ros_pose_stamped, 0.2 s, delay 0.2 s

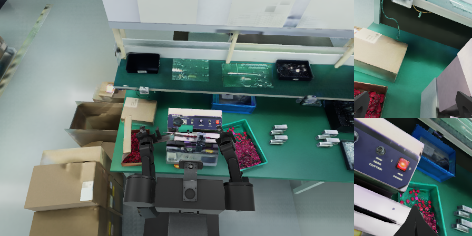R 414 -208 351, 84 -4 -54, 24 -86 44, 0. L 443 240 280, 93 2 -36, 13 -95 29, 99. Camera -180 45 1502, 51 2 -86, 6 -100 1
right_pose: {position: {x: 0.4138, y: -0.2083, z: 0.3513}, orientation: {x: 0.848, y: 0.219, z: 0.460, w: 0.143}}
right_gripper: {position: 0.0000}
left_pose: {position: {x: 0.4429, y: 0.2401, z: 0.2803}, orientation: {x: 0.813, y: 0.136, z: 0.560, w: 0.084}}
left_gripper: {position: 0.0991}

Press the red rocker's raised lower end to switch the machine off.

right_pose: {position: {x: 0.4692, y: -0.1899, z: 0.3433}, orientation: {x: 0.897, y: 0.050, z: 0.439, w: 0.020}}
left_pose: {position: {x: 0.4426, y: 0.2424, z: 0.2813}, orientation: {x: 0.813, y: 0.136, z: 0.560, w: 0.084}}
